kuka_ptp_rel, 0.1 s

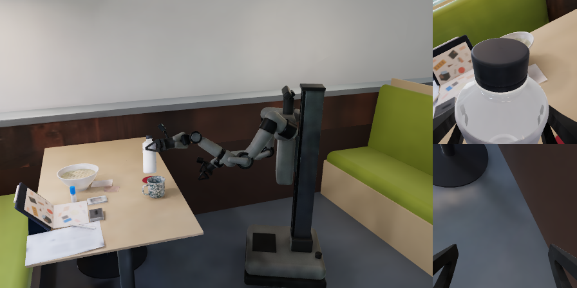R joints 7 15 -1 -97 -1 40 -1, 578 -275 -202, 72 -12 -69, 4 -98 22, 89. L joints -29 12 9 -96 -7 45 -9, 751 329 218, 96 18 -21, 10 -94 -33, 65. Torso joints 438. Base. Camera 207 2114 910, 10 -93 -34, -99 -11 0

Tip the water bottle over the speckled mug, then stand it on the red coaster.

R: GRIP(89.6)
L: PTP_REL {A1 0.04, A2 -2.82, A3 0.87, A4 1.25, A5 1.38, A6 -0.83, A7 0.78}
L: GRIP(24.7)
